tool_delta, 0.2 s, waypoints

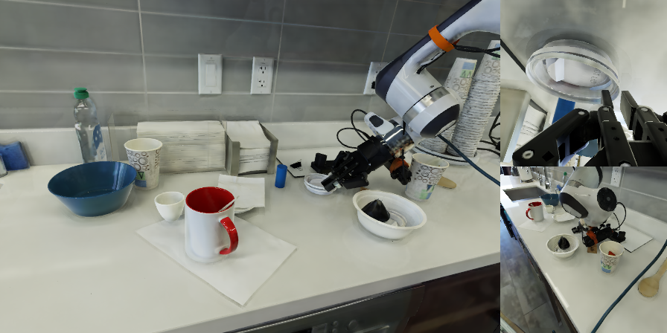R 234 357 657, -70 71 -1, 17 15 -97, 12. Camera 395, 3 44 90, 100 -8 0

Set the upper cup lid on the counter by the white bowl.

R503503501500502500499
